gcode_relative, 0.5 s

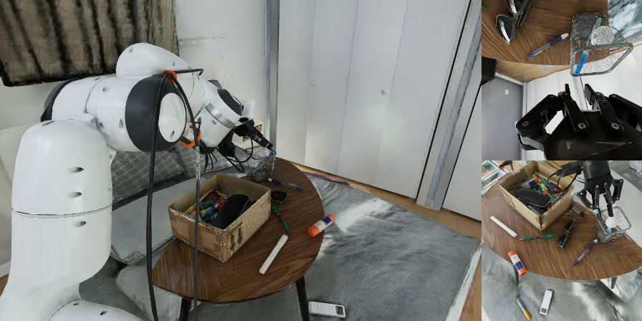R 776 136 160, 64 -30 -70, 52 85 10, 33. Camera -49 -351 583, 72 53 -45, 57 -82 -5

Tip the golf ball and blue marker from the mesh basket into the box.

G91 G1 X-0.1 Y0.5 Z-0.3 A0.0 B0.0 C0.0 S33.6
